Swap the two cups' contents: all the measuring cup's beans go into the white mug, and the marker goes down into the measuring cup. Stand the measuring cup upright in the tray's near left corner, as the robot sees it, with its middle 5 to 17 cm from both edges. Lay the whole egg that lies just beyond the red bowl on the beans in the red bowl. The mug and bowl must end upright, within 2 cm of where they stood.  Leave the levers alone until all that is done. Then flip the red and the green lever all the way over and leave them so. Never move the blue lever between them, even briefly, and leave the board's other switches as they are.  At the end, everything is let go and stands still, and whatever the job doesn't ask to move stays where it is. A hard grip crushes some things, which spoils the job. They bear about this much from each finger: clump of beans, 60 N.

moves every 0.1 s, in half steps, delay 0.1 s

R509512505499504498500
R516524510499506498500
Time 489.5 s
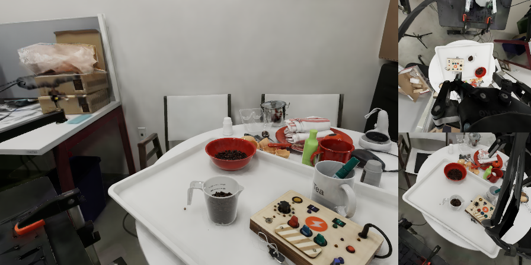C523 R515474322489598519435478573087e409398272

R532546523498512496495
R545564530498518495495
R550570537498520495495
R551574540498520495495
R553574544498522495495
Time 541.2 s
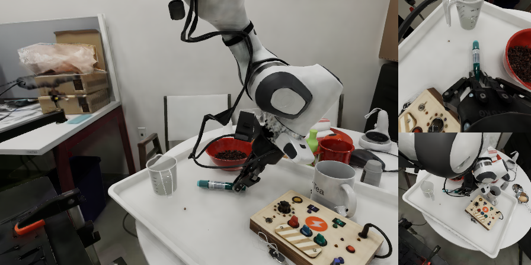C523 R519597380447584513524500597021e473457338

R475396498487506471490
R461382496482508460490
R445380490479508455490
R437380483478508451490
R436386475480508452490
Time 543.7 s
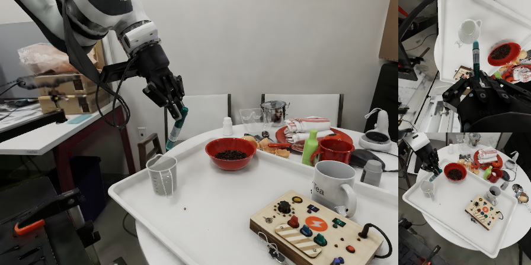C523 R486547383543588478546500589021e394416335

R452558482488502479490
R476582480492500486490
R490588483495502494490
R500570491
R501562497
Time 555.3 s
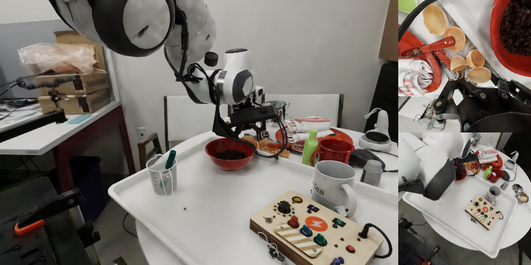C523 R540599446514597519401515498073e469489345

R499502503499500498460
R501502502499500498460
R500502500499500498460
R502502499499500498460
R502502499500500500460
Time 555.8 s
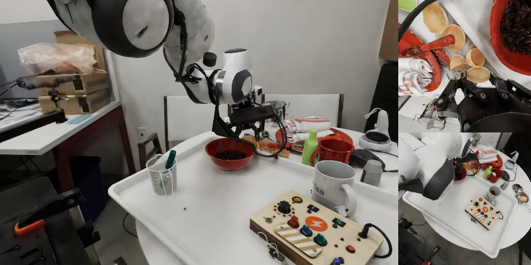C523 R540599447514597519401515498063e468489346

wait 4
R499494498
R499488498
R500464500
R502442499
R499400498
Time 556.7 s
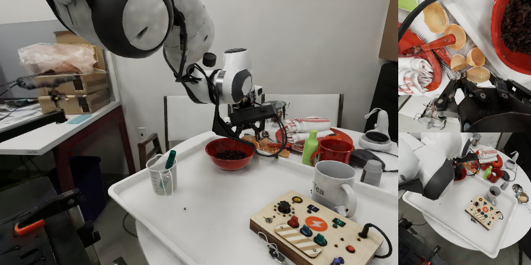C523 R540598447515597519401516498063e468488346

R493368490
R476370467
R459384444495502504490
R438418418496502506490
R425444403498502505490
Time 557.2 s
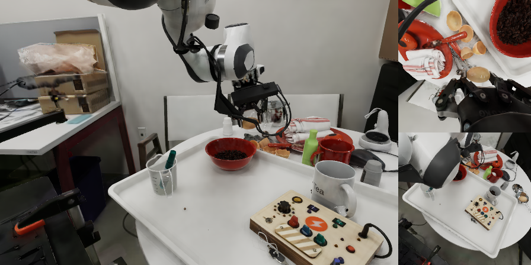C523 R542580448516597520401517497063e470472345

R416462389e490332454
R414468383e483344453
R421470395
R422468397
R421468395
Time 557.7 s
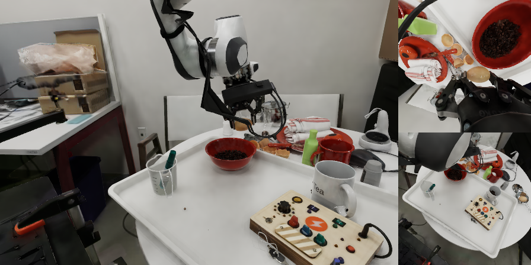C523 R533577434515597519401515497063e470453340

R424470401
R428496410
R435518420
R446522439
R458532457
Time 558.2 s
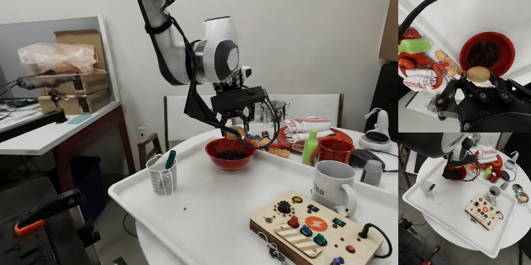C523 R524579421513597518401514498063e468443336

R469532477
R475534489
R479532497
R481528502
R485522505
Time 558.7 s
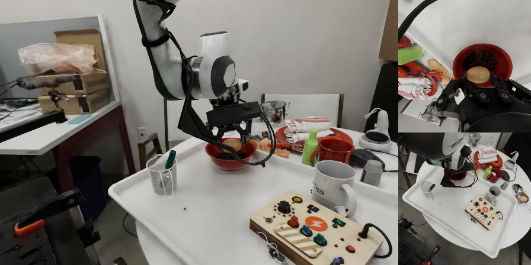C523 R521588416513598517401514498063e469445337

R488516508
R491512509
R492512510
R492512510
R492512510
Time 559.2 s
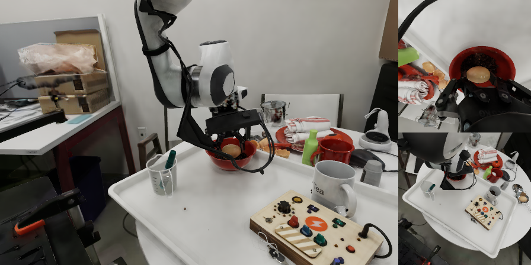C523 R521592415513598517401513498063e469448338

R492506510
R492500510
R491496509
R491496509
R491496504
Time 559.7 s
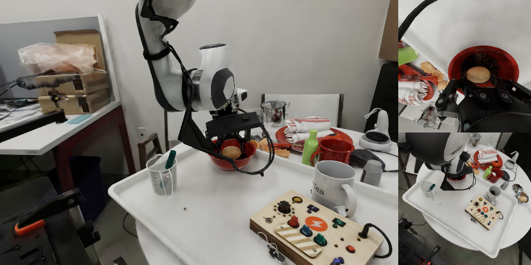C523 R521594416514597518401514498063e469450339

R492498502
R493498499
R494498496
R495498494
R497496493
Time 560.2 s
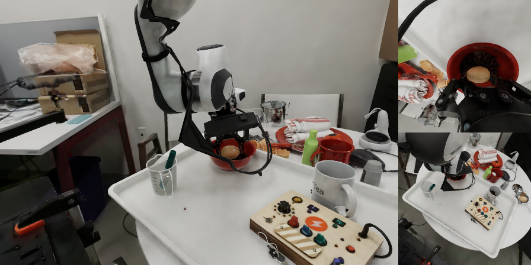C523 R520594417515597519401515498063e469450339

R498496495
R498496495
R498496495
R498496495
R498496496
R499496498
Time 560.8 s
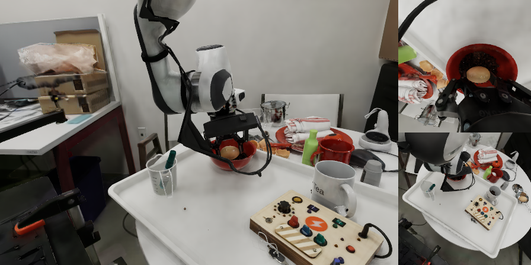C523 R520594417514597519401515498063e469450339

R502496499
R503496501
R503496501
hold
hold
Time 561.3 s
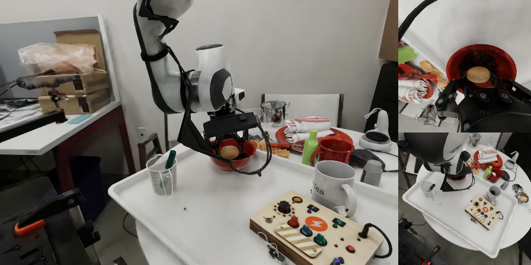C523 R520593417514597519401515498063e469450339

R500500500498500501517
R499502498498500501517
R499502498498500501517
R500500500498500501513
hold
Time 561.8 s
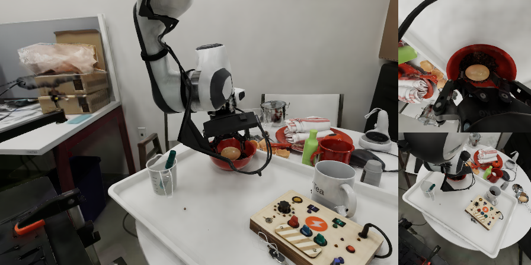C523 R520593417514597519401515498078e469449339

hold
hold
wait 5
R501490502
R501478502
R504446498
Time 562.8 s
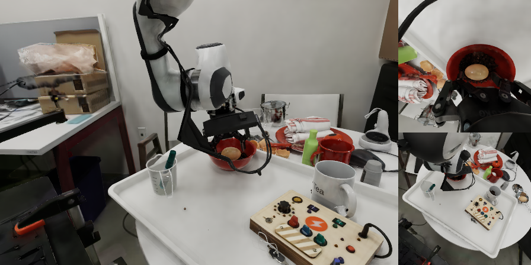C523 R520593417514597518401515498080e469448339

R503418492500502500500
R511408457499514503490
R518410424497526508490
R521434398496534511482
R520458390497536512490
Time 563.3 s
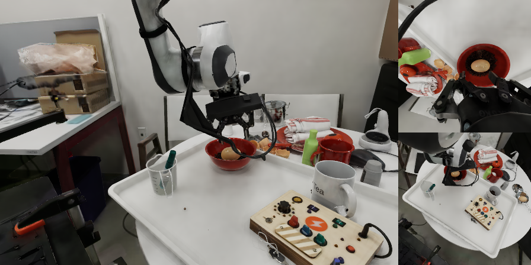C523 R524580413515597517401515504069e468440334

R512478398498534510491
R510488403499536512490
R511492405499536512490
R515490412498534510490
R518490410498536510485
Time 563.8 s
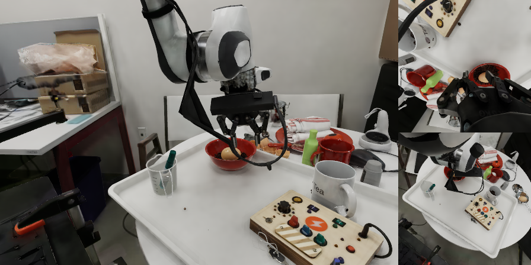C523 R530576396512599511404509525052e469433326

R521490407497538508489
R519490412497536508491
R521494411497536508490
R522496409497536508490
R520496414499534507492
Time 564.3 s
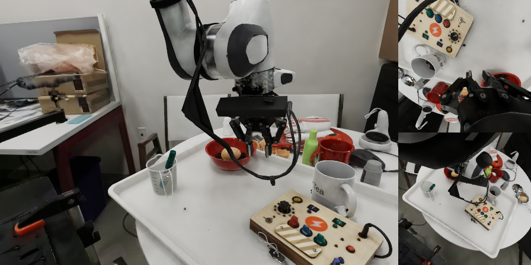C523 R535575380509599506411506544033e470430321

R524500412499536507490
R523500410498536510489
R523502415498534510491
R523502415499534507489
R523504421499534507489
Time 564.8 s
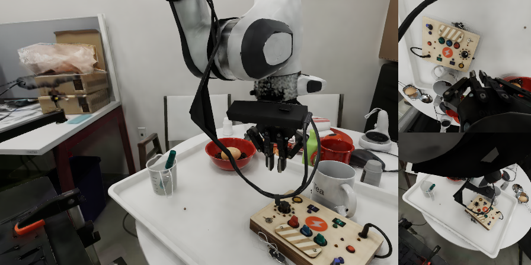C523 R541576363505600502421502562017e472428316

R520504429498532505492
R515504442498526505500
R512502455500522504493
R510502465500520504492
R510500469501518502492
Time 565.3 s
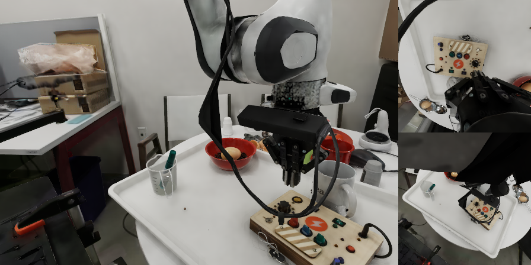C523 R544577351502600500432501573004e473428312

R512500473501514502500
R512500477501512502500
R510500478501512502500
R511500480501512502500
R513500481501512502500
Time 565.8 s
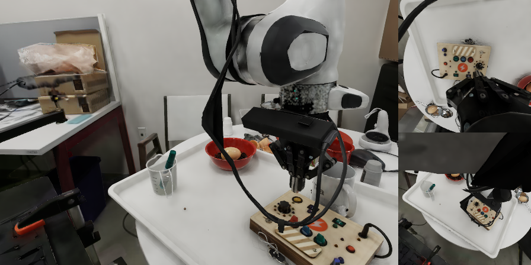C523 R546577347500600499437501577000e474428310

R510500484501510502500
R511500491500508500500
R509500496500506500500
R508500498
R508500498
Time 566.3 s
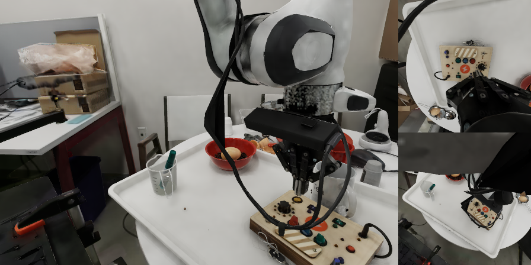C523 R546577345499600499439500579000e474428310

R508500498
R506500499
R504502500
hold
hold
hold
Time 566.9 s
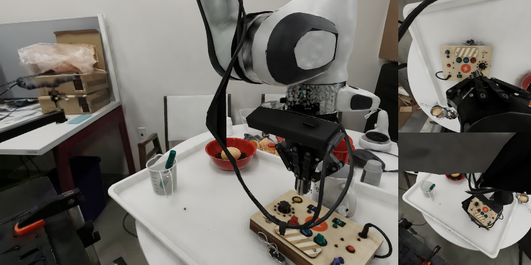C523 R547577344499600499440500580000e474428310

hold
hold
hold
hold
hold
hold
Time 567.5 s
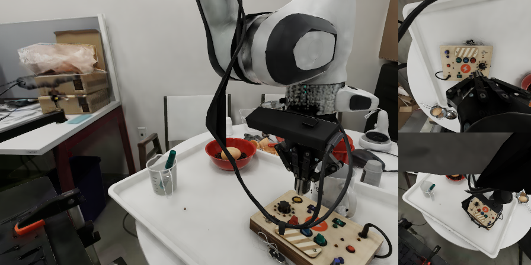C523 R547577345499600499440500580000e475429310

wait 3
R499518498
R501538497
R501556497
R504562498
R507558501
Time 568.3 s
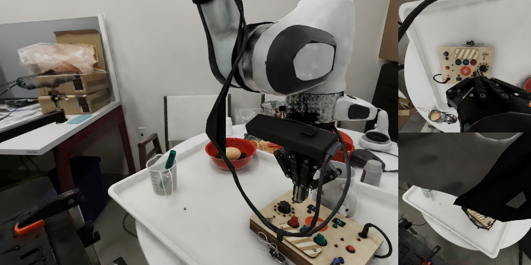C523 R546582344498600499441500580000e476431311

R508548503
R509536505
R509520505
R509510505
R505502502
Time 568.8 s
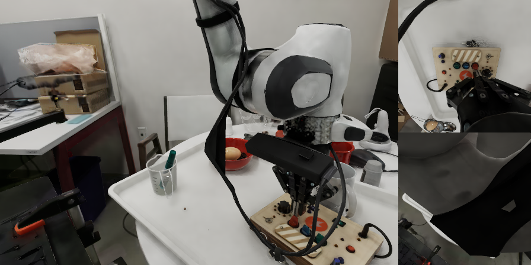C523 R546590344497600499441500580000e479437312

R501500497
R495500494
R491500491
R490500492
R484500490
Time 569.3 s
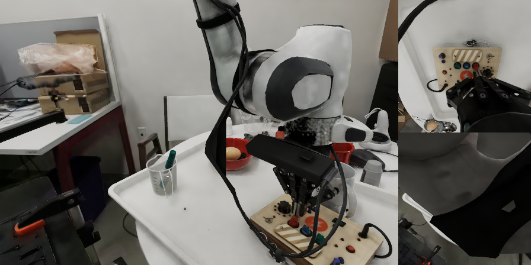C523 R546590343498600498441500581000e480437312

R481498487
R482496489
R485494491
R486492493
R486492493
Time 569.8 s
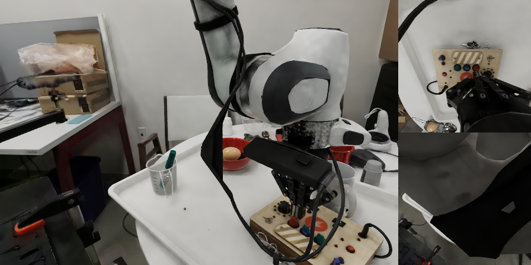C523 R545591342498600499441500581000e480437312

R486492493
R488492492
R488492492
R488492492
R491494495
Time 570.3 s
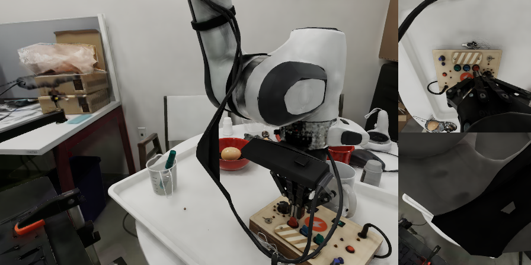C523 R544590342500600499441500581000e479436312

R497496497
hold
hold
R504500500
R504502500
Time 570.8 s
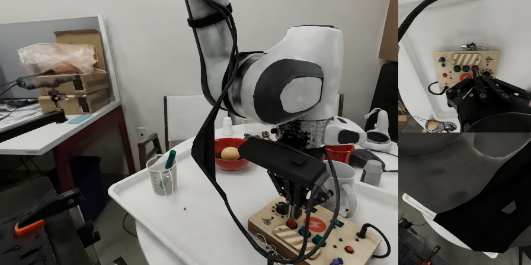C523 R543590342499600499441500581000e479435312

R504502500
R504502500
R504502500
R504502500
hold
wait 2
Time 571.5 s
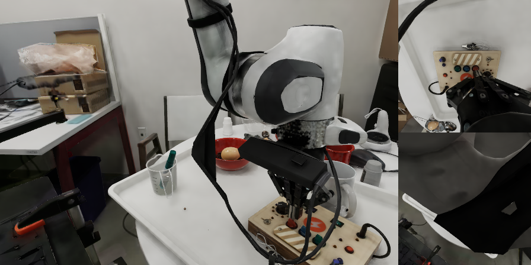C523 R543589341500600499440500580000e478435311

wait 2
R504486505
R505470506
R506452495
R505436482
R499446450501498502500
R491462423
R483480429
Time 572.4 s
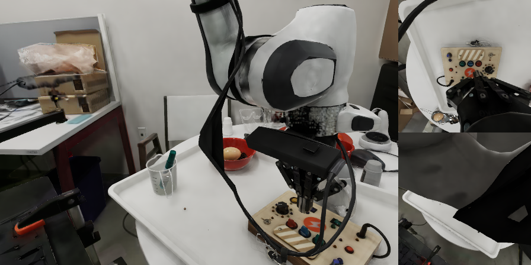C523 R547583338502600500440501580000e477432309

R480494423500496504500
R481502430502496504500
R481502449
R487516471
R490528492
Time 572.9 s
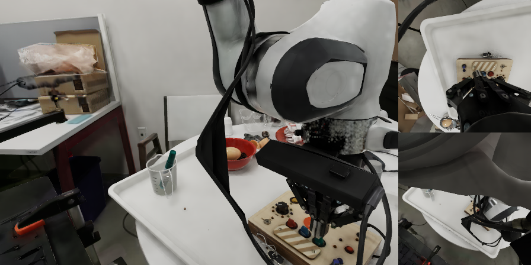C523 R547583324499600499440500580000e478430302

R491530504
R493534508
R495534509
R499526507
R503516507
